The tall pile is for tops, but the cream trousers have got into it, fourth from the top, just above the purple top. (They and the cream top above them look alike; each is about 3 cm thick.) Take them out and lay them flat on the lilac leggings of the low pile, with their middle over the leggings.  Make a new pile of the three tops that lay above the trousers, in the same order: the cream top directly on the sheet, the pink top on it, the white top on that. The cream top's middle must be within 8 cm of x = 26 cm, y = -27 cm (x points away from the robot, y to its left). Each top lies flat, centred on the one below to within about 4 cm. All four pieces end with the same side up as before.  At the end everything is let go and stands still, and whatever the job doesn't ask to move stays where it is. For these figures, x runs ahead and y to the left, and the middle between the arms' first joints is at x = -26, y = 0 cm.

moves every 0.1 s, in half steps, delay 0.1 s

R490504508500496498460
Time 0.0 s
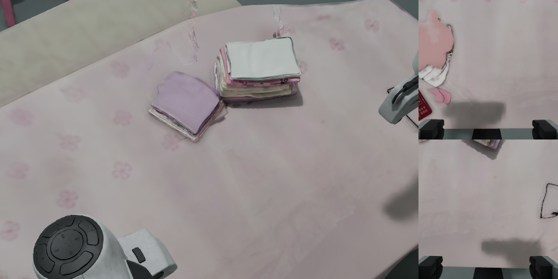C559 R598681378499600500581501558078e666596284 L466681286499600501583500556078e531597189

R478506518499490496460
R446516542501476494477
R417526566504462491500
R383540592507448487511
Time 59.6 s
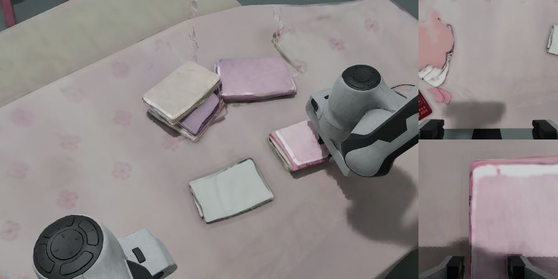C559 R572742390499600503462497593039e622601344 L466681286499600501583500556078e531597189

R500496500
R500496500
hold
hold
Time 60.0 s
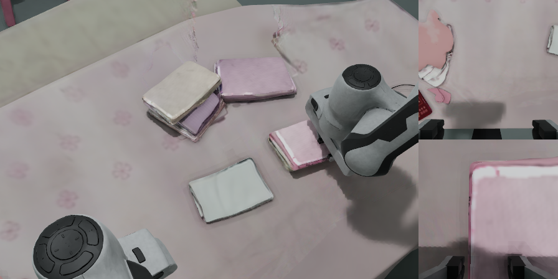C559 R572742391499600503462497592039e622600343 L466681286499600501583500556078e531597189

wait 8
R503490496
R500482498502500498500
R493466494512500502500
R484456490521500506500
R456456475529500510500
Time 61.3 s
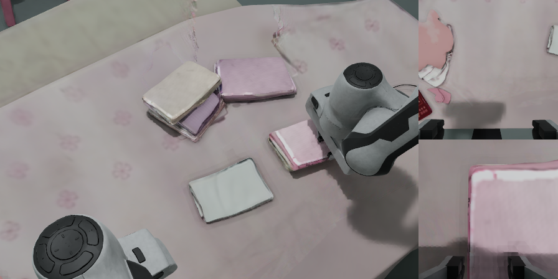C559 R571739391498600506462493592039e623599341 L466681286499600501583500556078e531597189

R431462457534500513500
R397474436526502512500
R372486420516502510500
R352492418509502506500
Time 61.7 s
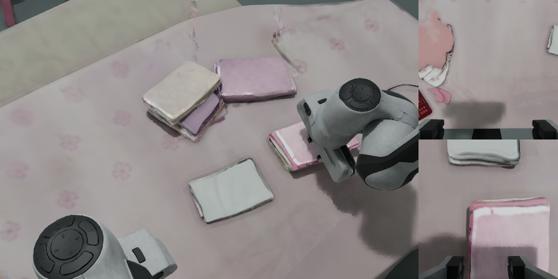C559 R559734382493598520462479590039e620598334 L466681286499600501583500556078e531597189

R342496424505502503500
R339502432
R336508433
R343514439
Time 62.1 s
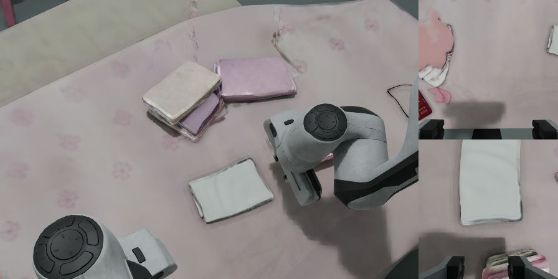C559 R537730369490597522462476589039e613599329 L466681286499600501583500556078e531597189

R353518443501504496500
R386522460501506496500
R415522476501506496500
R448522493501506496500
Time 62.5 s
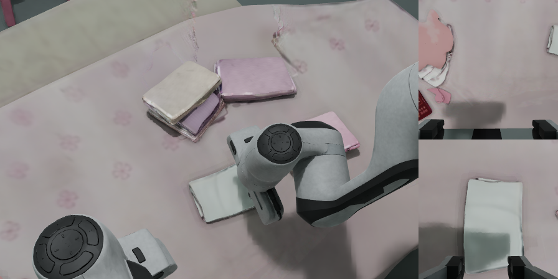C559 R519730359490597522461476589039e606602328 L466681286499600501583500556078e531597189

R471520504500506498500
R484518507
R489516506
R491514506
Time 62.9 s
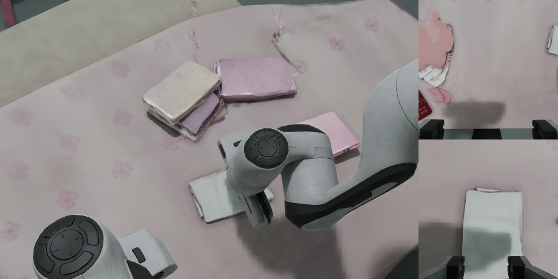C559 R517731359490597522462476589039e603604328 L466681286499600501583500556078e531597189

R489514506
R491514506
R493510505
R496506501
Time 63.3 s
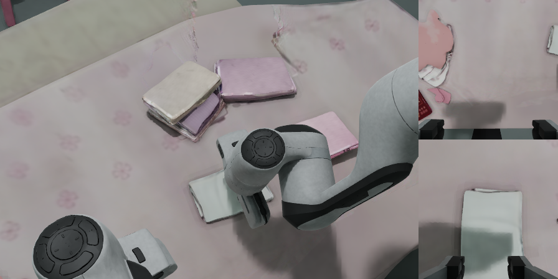C559 R516732360491597522464476590039e602605328 L466681286499600501583500556078e531597189

hold
hold
hold
R502496498
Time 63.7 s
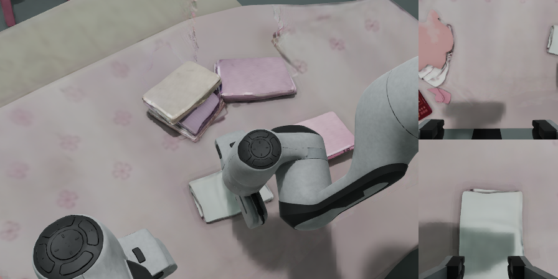C559 R515733360491597522464476590039e601606329 L466681286499600501583500556078e531597189

R502496500
R504496501
R504496501
R504496501
R502498500
R502496500
R502512498
R502526498
R503560496
R503592495500496500500
R499604494
R495602497
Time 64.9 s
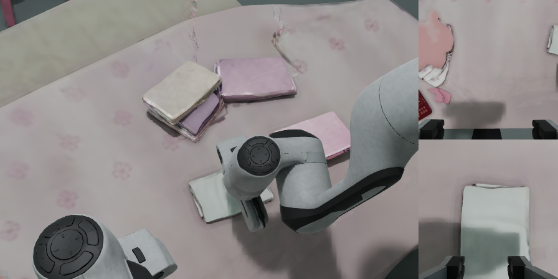C559 R517740359493597523463476590039e598609329 L466681286499600501583500556078e531597189

R488582500
R483564503
R481544502501498506500
R483532503501498506500
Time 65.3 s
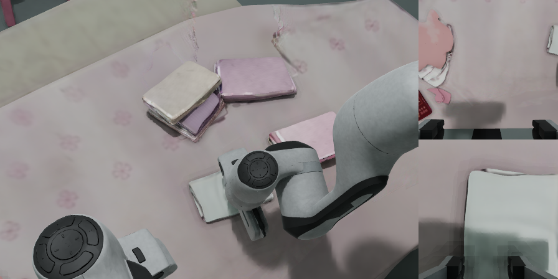C559 R518750359494597522463477590039e592614330 L466681286499600501583500556078e531597189

R484522501499498506500
R486518499499498506500
R488516500499498506461
R490514500499498506461
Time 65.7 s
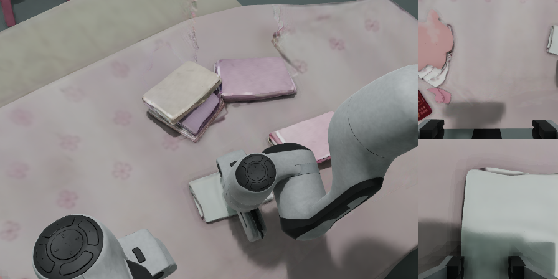C559 R517751359494597523463476590023e591615330 L466681286499600501583500556078e531597189

R490514500499498506477
R494518501499496506491
R494518501499496506491
R494516501497498504491
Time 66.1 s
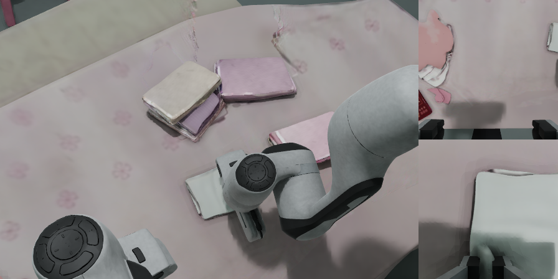C559 R516751359492597523463476590009e591615330 L466681286499600501583500556078e531597189

R496516499
R498514498
R498514498
R498514498
R498514498
R498514498
R498514498
R498514498
R498512498
R498512498
R498514498
R498514498
R498514498
R498506500
R498498500
R495478505
R494458509
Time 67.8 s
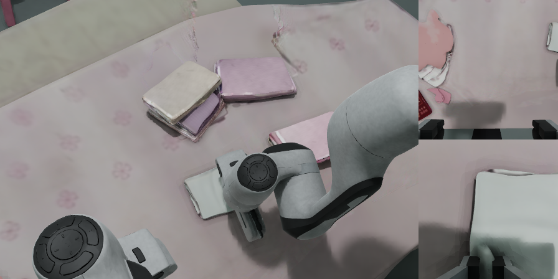C559 R516751359491597523463475590009e591615330 L466681286499600501583500556078e531597189

R490428518
R490402529
R486382546
R484372558
